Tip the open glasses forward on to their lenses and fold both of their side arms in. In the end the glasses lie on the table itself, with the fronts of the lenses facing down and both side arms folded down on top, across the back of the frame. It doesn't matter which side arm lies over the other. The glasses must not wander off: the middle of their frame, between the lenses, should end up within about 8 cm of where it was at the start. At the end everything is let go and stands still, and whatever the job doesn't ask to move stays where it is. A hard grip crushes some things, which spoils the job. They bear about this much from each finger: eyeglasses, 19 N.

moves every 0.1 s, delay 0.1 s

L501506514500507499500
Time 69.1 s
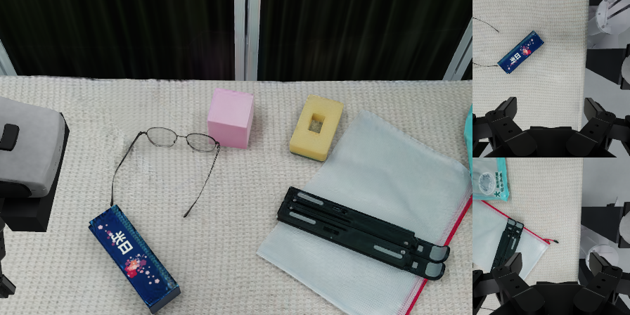C557 R573631300501600497498497400085e570544184 L446627306499600502497502400085e445545187

L502513527501515498500
L502513527501514498500
L503518534499515498493
L504521539499516498493
L504521543499517497495
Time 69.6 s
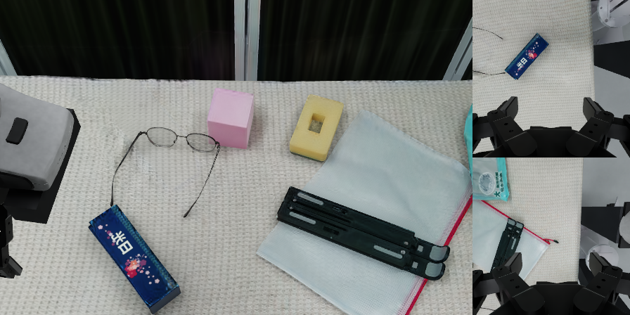C557 R573631300501600497498497400085e570544184 L447630313501600504483504401080e444542194

L504524546499518497500
L504526548499519497500
L504526546500518497500
L505527547500518497492
L506528547500519496492
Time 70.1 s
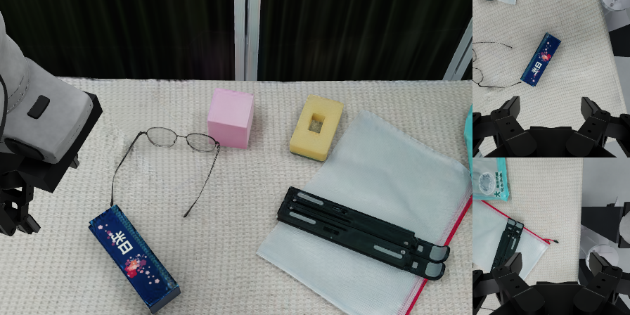C557 R573631300501600497498497400085e570544184 L448638328503600504462505408076e442537212

L506526545499518496495
L505528546499518496500
L505529547500518496500
L505529546500517496500
L505532545500518496492
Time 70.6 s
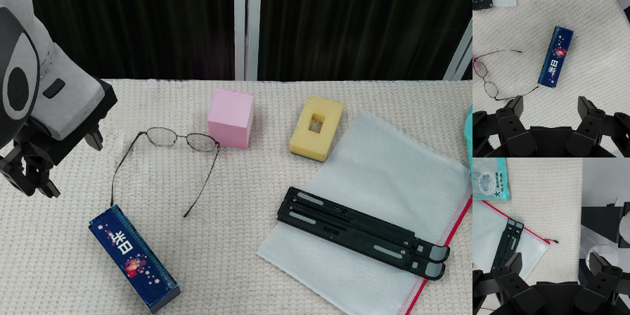C557 R573631300501600497498497400085e570544184 L450646342507600503442506418069e444536231

L504533546500518497492
L504532544501517497494
L504534544501518497500
L504536544501518497500
L504535542501518497500
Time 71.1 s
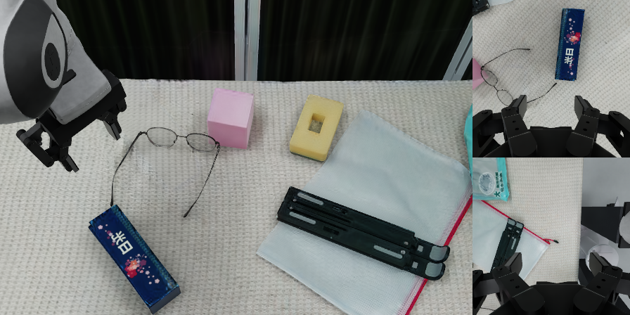C557 R573631300501600497498497400085e570544184 L452657356510599501426508433061e446540249

L504538542501518497492
L504539541501518497492
L504539539501517496495
L504540537501517496500
L503538534501515496500
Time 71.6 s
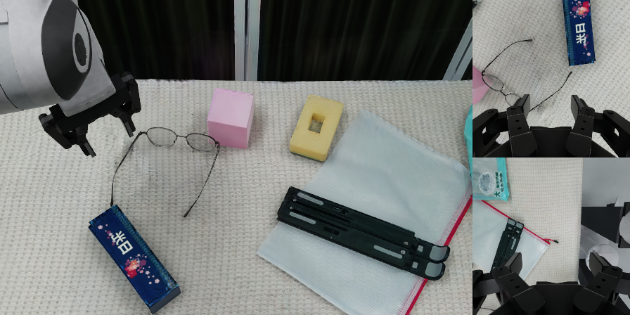C557 R573631300501600497498497400085e570544184 L454669368512599499413510451053e449547265

L502534530501514497500
L502529526501511497500
L502523521501509497500
L502519518501509496494
L502516514501509496494
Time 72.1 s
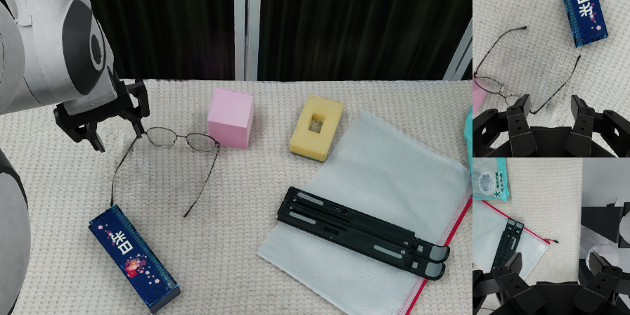C557 R573631300501600497498497400085e570544184 L454679375513599497407511465052e449555276

L502515512501508496495
L502514510501507497500
L503513509501507497500
L503513509501507497500
L503513509501507497500
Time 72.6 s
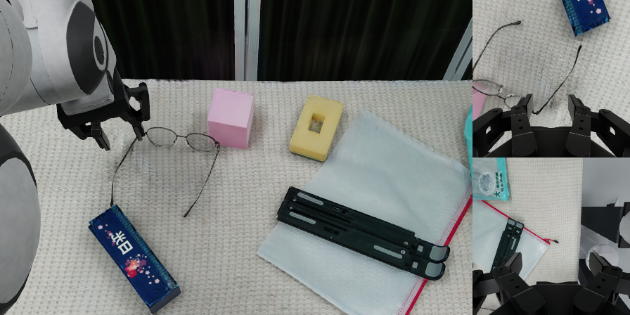C557 R573631300501600497498497400085e570544184 L455683378514599496404513475046e448558279

L502510508500505497500
L501508506500503497500
L501506505500502497500
L501504503
L502503502
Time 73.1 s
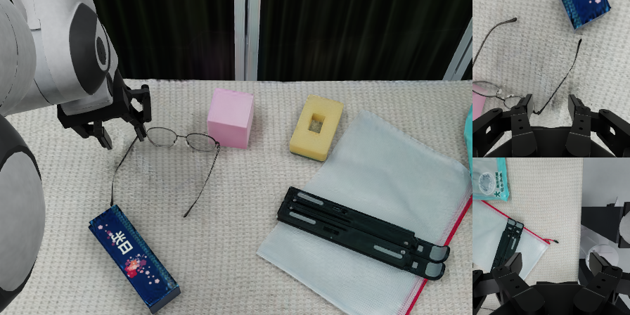C557 R573631300501600497498497400085e570544184 L455685379515599496403514479046e448560281

L502503502
L502503502
L501503501
L501502500
hold
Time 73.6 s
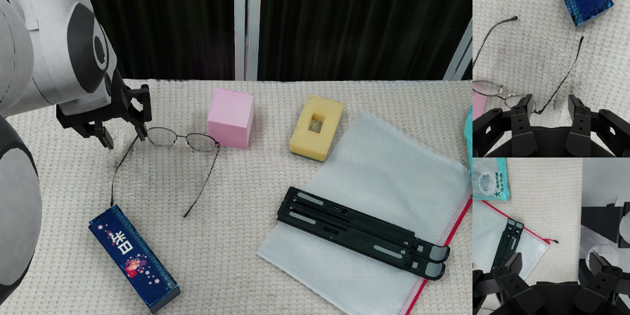C557 R573631300501600497498497400085e570544184 L455686380517598496403516480046e447561282

hold
hold
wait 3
L499510499
L498521498
L498529498
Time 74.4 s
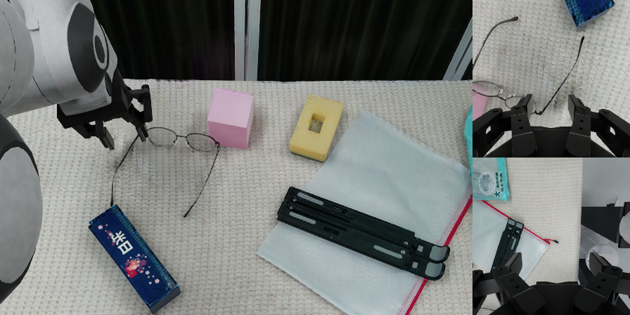C557 R573631300501600497498497400085e570544184 L455687380517598495403516480046e447562283

L497533500
L495527504
L493518506
L485509509503499501500
L479503511503499501500
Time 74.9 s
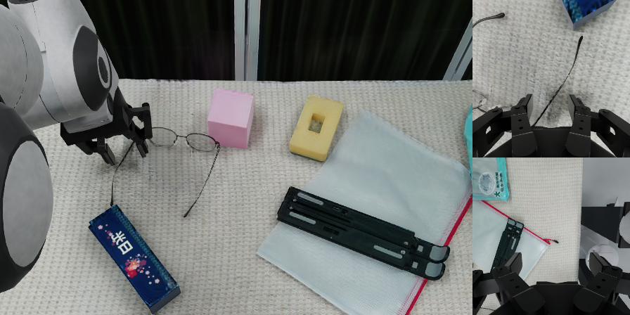C557 R573631300501600497498497400085e570544184 L454696379517598493403516480046e447565286

L473501512503499501500
L470501511
L472502509
L476503507
L485492505
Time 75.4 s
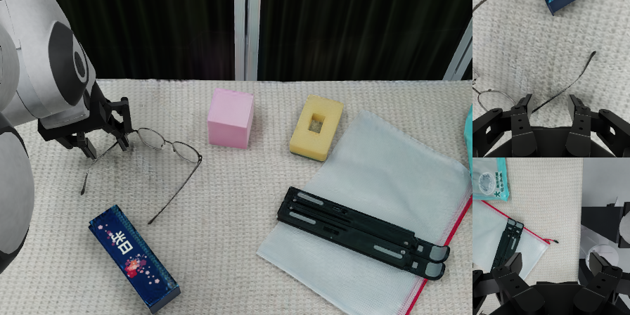C557 R573631300501600497498497400085e570544184 L445696382518598496404516479046e443567287

L492481503
L495478502497497494500
L495478499495493488500
L491479496493490483506
L488481495493488480506
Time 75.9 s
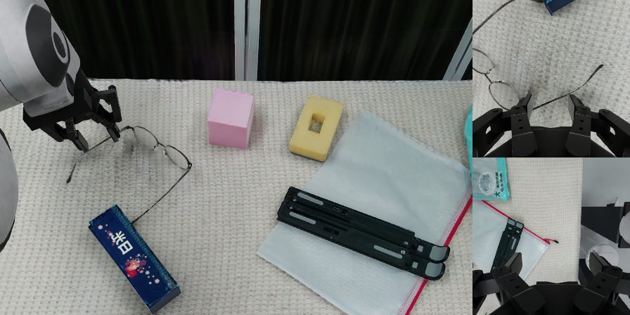C557 R573631300501600497498497400085e570544184 L442691383525597493406522474047e440567287

L487484495493488479507
L487487497493488479500
L488494498492488479505
L488499499492488479500
L488505499492487478505
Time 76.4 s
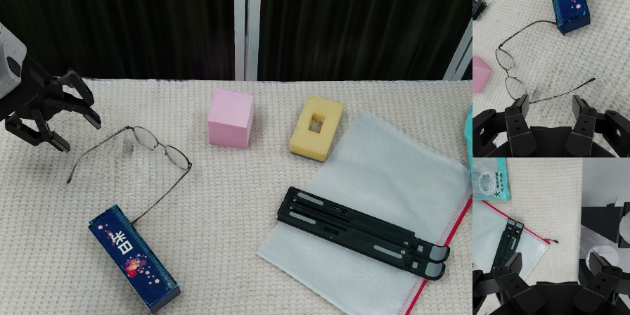C557 R573631300501600497498497400085e570544184 L437684380551585490421542456057e429569287

L489510500492488479500
L491511501494491485500
L494512502495493488500
L497510503495493489500
L499509502495493488500
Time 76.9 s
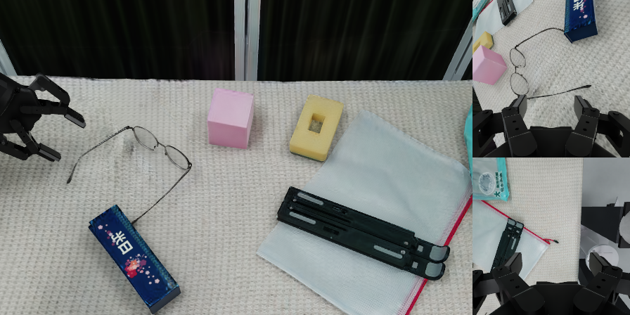C557 R573631300501600497498497400085e570544184 L433686379571570491439554443061e420576289

L498509502495494490500
L496510501493492487505
L496510501491490484505
L497509501492491488500
L497509502494494493500
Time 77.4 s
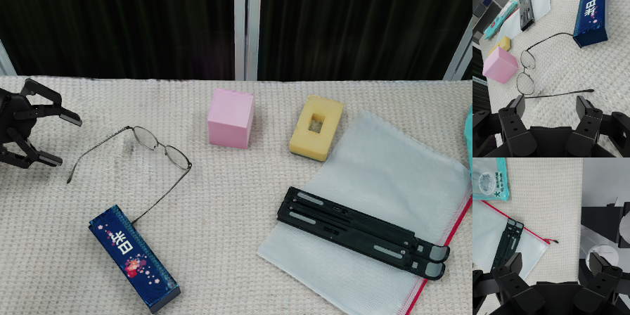C557 R573631300501600497498497400085e570544184 L432687379582557494454560435066e414582290

L499506502495497497500
L502503503496498499500
L503501502496498500500
L502502501496499501500
L501503500497499501500
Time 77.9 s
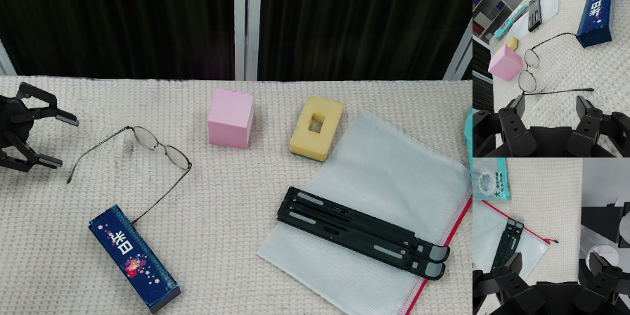C557 R573631300501600497498497400085e570544184 L431688380585552496459561432066e411586290

L500504499
L500504498
L500504499
L500503499
hold
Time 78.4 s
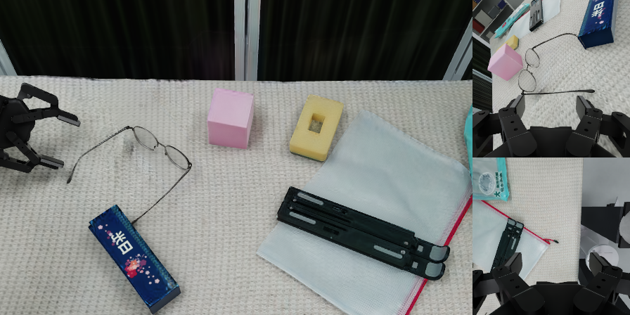C557 R573631300501600497498497400085e570544184 L432689380585552495460559430066e411586291

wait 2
L495499504503504501500
L492498507505506501500
L490498509507508500500
L491498508507508499500
L494500508507508499500
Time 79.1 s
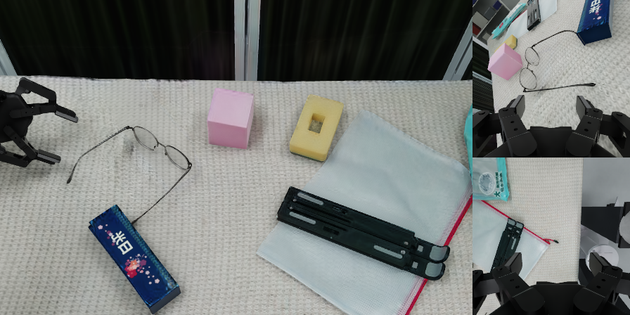C557 R573631300501600497498497400085e570544184 L430688382584554493456561435066e411589292

L495501508508509498500
L497501508509509498500
L497501509509510498500
L498501507507508498500
L498500504505506498500
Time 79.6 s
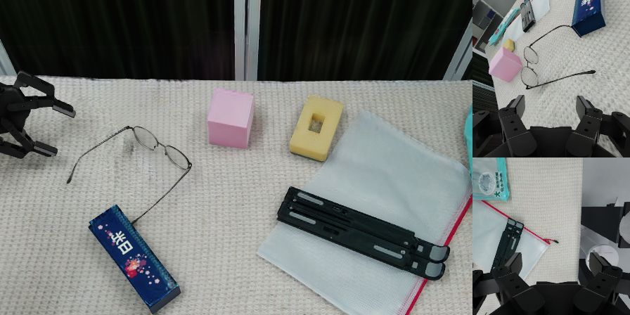C557 R573631300501600497498497400085e570544184 L429688385584554491451566442066e411593293

L499500502504504498500
L499500500503503499500
L500499499502502499500
L500499498502502499500
L500499498
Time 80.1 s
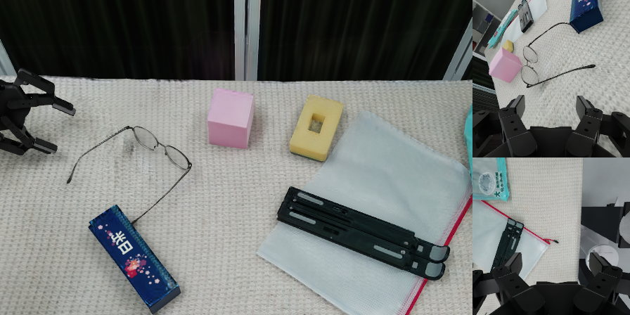C557 R573631300501600497498497400085e570544184 L428688386584554490450567445066e410596294

hold
hold
hold
hold
hold
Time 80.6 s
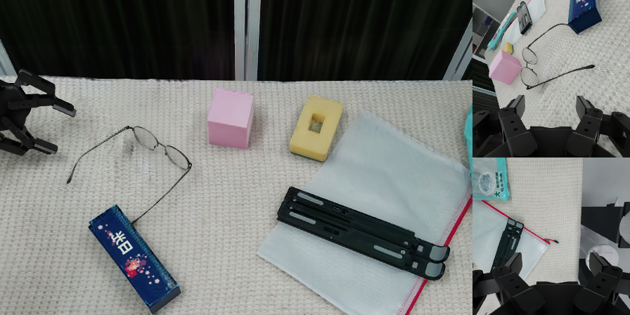C557 R573631300501600497498497400085e570544184 L428688386584553489450568447066e411596294

L513503499
L528508498
L536511497
L542511496
L544508494
L530501494500499502488
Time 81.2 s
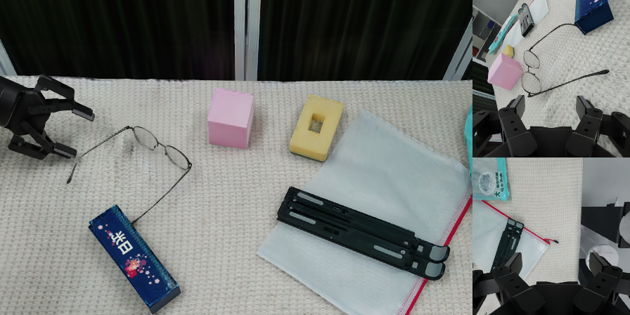C557 R573631300501600497498497400085e570544184 L438691385585551488451569447066e412596295

L516495494500498502488
L505487497497494502483
L501483500493491503491
L503479506486487503486
L505476511480484504493
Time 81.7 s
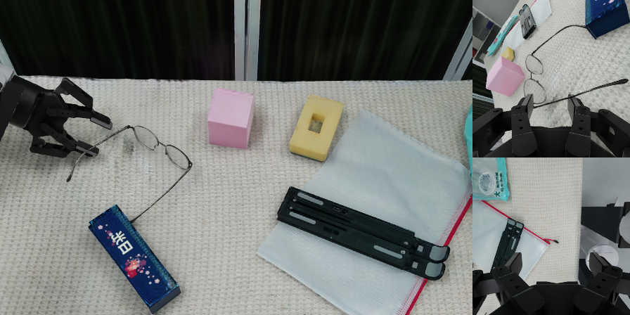C557 R573631300501600497498497400085e570544184 L443690385585552487450567445043e414593295

L510475517476482504489
L515475523475482504493
L520478530474482504493
L522482534474483504500
L522490535474483503500
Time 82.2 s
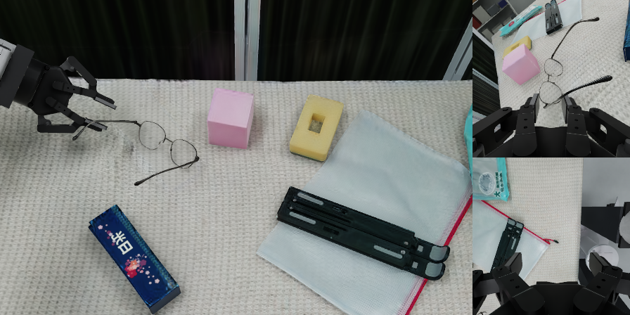C557 R573631300501600497498497400085e570544184 L447682391584553489460546421029e417592296

L521498535474483503500
L507501528481487510500
L495500520488492517500
L487495513493497524500
L483491509496500529500
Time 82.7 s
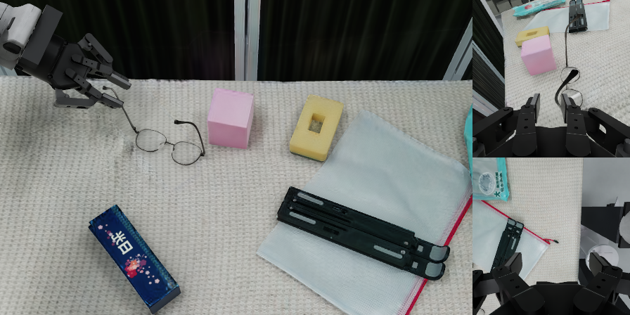C557 R573631300501600497498497400085e570544184 L451681400580559488469523408028e423597299

L484488508497500531500
L486486506498500532500
L488486505499500532500
L489488503499500531500
L491490501499500531494
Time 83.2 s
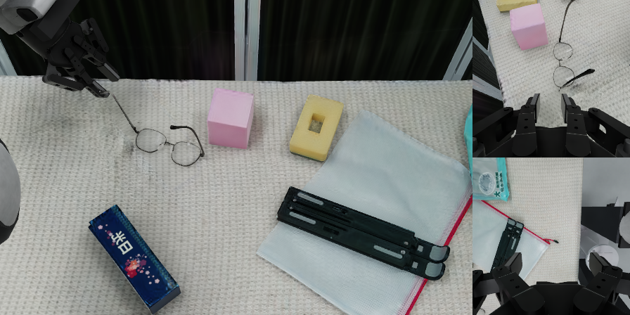C557 R573631300501600497498497400085e570544184 L446678403554583484459509409028e431592299

L493492499499500531494
L495493497500499522500
L497494497501498514500
L496495496501497507500
L493495495501496504500
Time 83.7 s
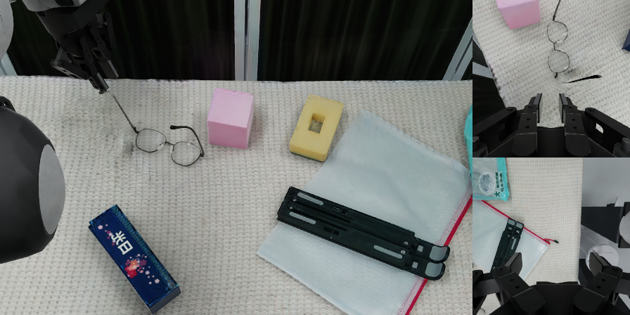C557 R573631300501600497498497400085e570544184 L446677404529594483455498411023e440588299

L493495496501496503500
L495494496501496503500
L499494495500497502500
L502498494
L504503494
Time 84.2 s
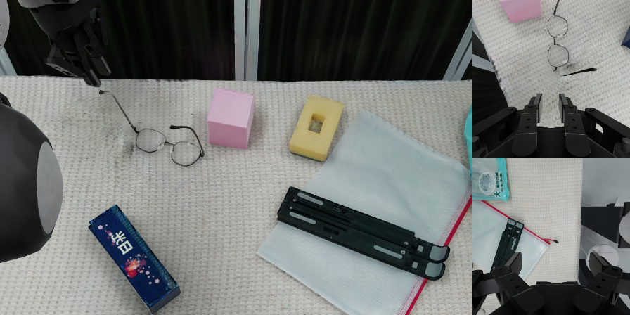C557 R573631300501600497498497400085e570544184 L443674404527595485458498409023e441585298

L503506496
L502507498
L500504500
L500501502
L500500503
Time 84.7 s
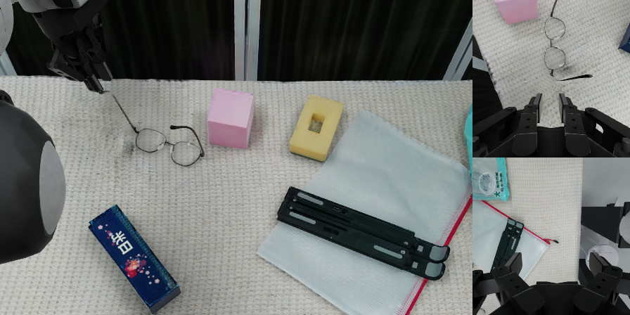C557 R573631300501600497498497400085e570544184 L444676402526595484458496409023e442583297

L500499503
L501499503
L501499503
L501499503
L500500503
L500500502
hold
L499502501
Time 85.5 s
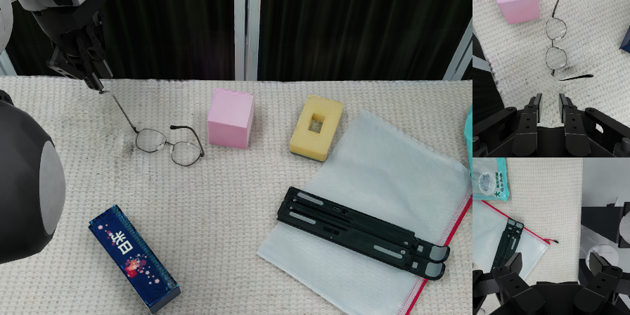C557 R573631300501600497498497400085e570544184 L444675403527595485458497409023e442583297

L499502500
L499502500
L496504493501500499478
L493505487502500499478
L493504487496479502482
L496501487489458505491
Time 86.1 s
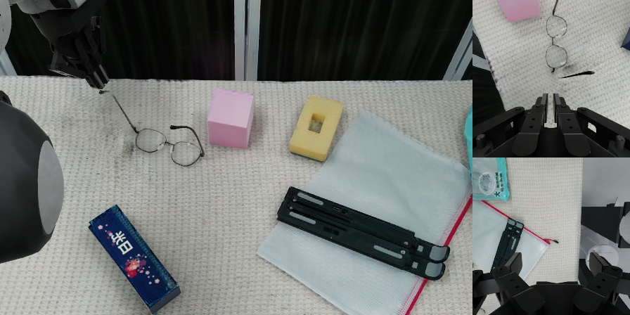C557 R573631300501600497498497400085e570544184 L443677403527595485461497408005e441583297

L499496488484441507500
L502494491481433509500
L504493491479430511500
L504494492478429511499
L504494491478429511499
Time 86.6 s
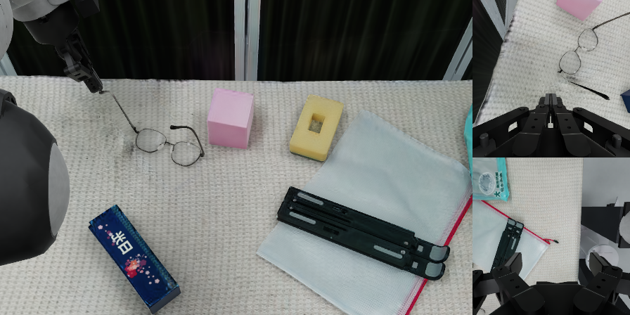C557 R573631300501600497498497400085e570544184 L441678402529595487533477409001e443583297

L503495490478428510499
L512496486484449507499
L521497483490470504499
L532499479494486502499
L539499477497493501499
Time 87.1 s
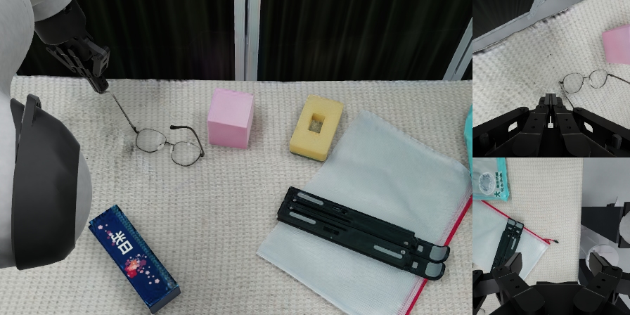C557 R573631300501600497498497400085e570544184 L444678401528595487584469455001e448581296

L539502476499496501499
L538506475500497501499
L535509475
L533512475
L531514476
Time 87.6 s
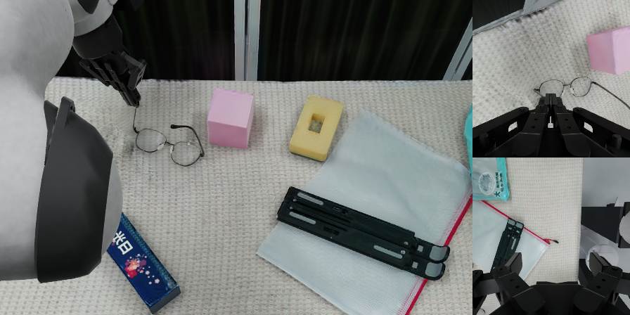C557 R573631300501600497498497400085e570544184 L458681396528595486585469458001e454578294

L531516477
L529519479
L527522481
L521521484
L516520487
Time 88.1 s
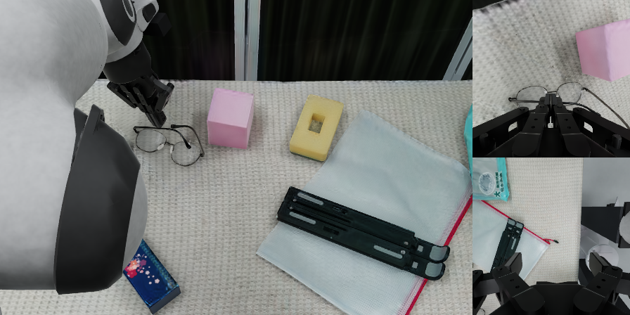C557 R573631300501600497498497400085e570544184 L468690392528595486585469458001e458577293

L510516491
L507513494
L505507495
L504501495
L507480500501499502499
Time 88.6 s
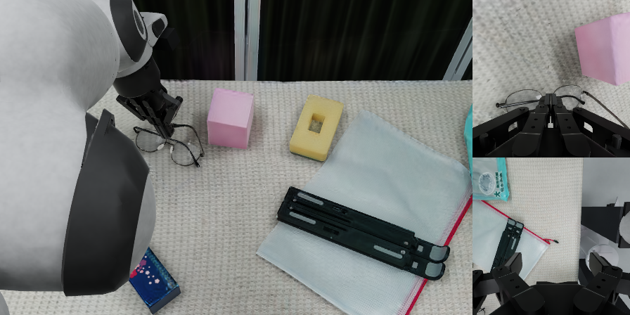C557 R573631300501600497498497400085e570544184 L470695390528595486586469459001e459577293

L509460505501499503499
L526445499502499505499
L541437490501500506499
L545449476500501507499
L541465467499501507499
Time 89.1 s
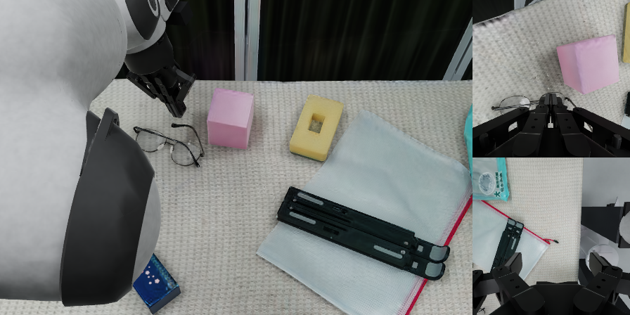C557 R573631300501600497498497400085e570544184 L478682393527596490587471459001e461573290

L530480462499500506499
L518490464499500506499
L506494471500499505499
L498494473500499505499
L493494474500499505499
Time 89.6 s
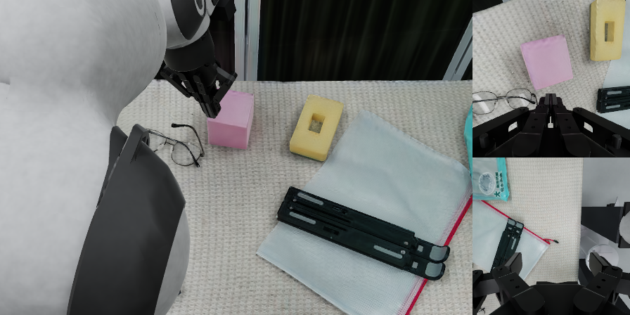C557 R573631300501600497498497400085e570544184 L491675386524597490587474459001e466566283

L492493474501500505499
L493493474501500504499
L495493475501500504499
L496493475501500504499
L496493476501501505499
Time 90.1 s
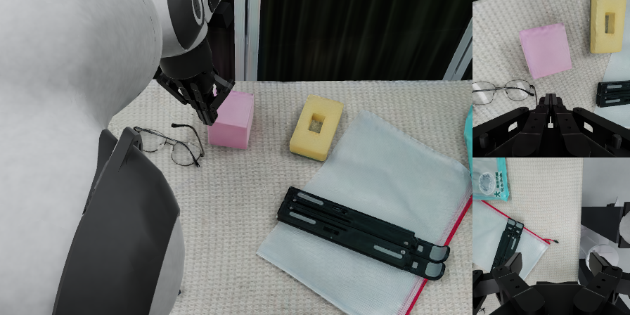C557 R573631300501600497498497400085e570544184 L489674382523597490588475459001e466563280

L496493477501501505499
L496494480501500504499
L496495483501500503499
L496496485501500503499
L496496487501500503499
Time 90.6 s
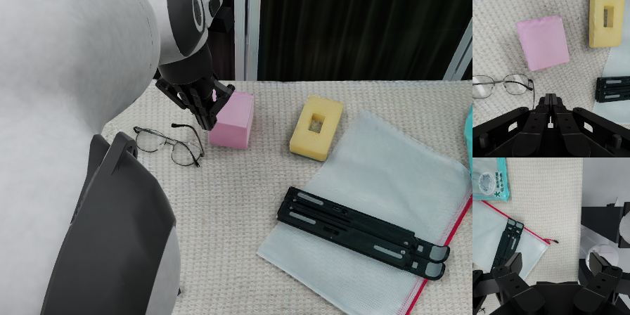C557 R573631300501600497498497400085e570544184 L489673379521597490588477459001e466560278

L497497487500500503499
L497496488500501503499
L498497488
L498498491
L498500494
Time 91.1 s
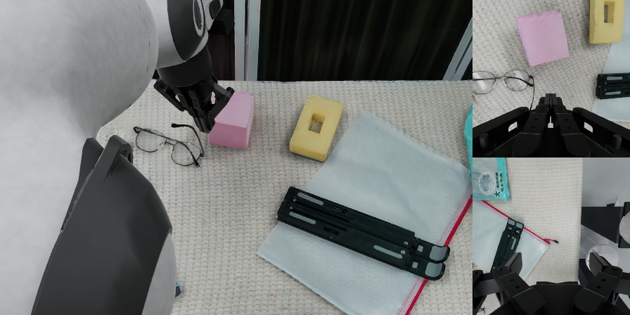C557 R573631300501600497498497400085e570544184 L488672377519598491588478458001e466559276

L498501497
L499502500
L500502501
L501501502
L501501502
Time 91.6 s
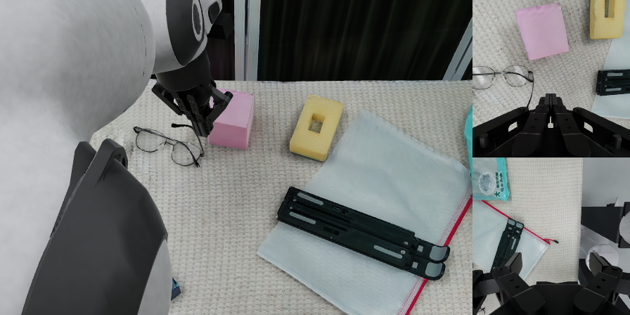C557 R573631300501600497498497400085e570544184 L488672375519598491588479458001e465558275

L501501502
L501501503
L501501502
L501501502
L501501503
L493504507
L486506511
L474513517
L464519521
L469518519
L471524519
L474529518
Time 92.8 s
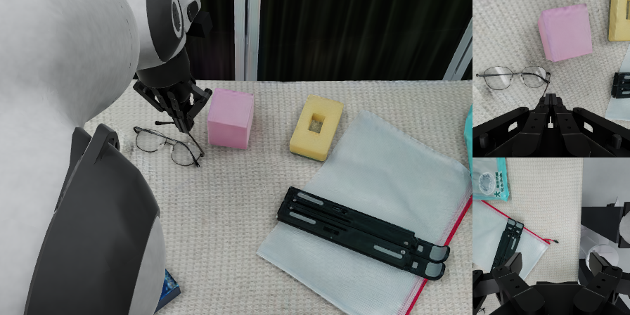C557 R573631300501600497498497400085e570544184 L479676380517598491590480460001e464560279

L476534518
L476538519500502498499
L481537517501502497499
L487534516501501496499
L494526513501501496499
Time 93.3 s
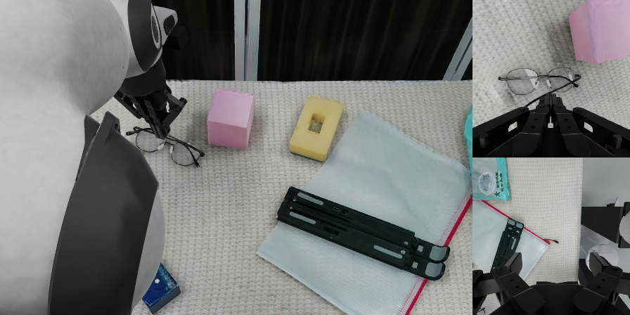C557 R573631300501600497498497400085e570544184 L469687384515598490590483459001e463567285

L499520511501501495499
L503510509501501495499
L504503507501501495499
L504482506501501495499
L504464506501501495499
